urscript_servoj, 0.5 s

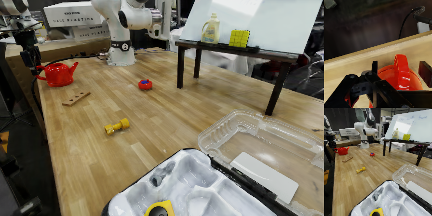R joints 32 48 21 -94 -24 135 96, 428 522 65, -2 -3 -100, 53 84 -3, 61. Camera 213 -372 318, 66 55 -51, 64 -76 0
servoj([0.5611, 0.8320, 0.3684, -1.6350, -0.4117, 2.3591, 1.6800])
rq_move(71)

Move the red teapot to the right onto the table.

servoj([0.5633, 0.8330, 0.3625, -1.6518, -0.4159, 2.4053, 1.6854])
rq_move(255)
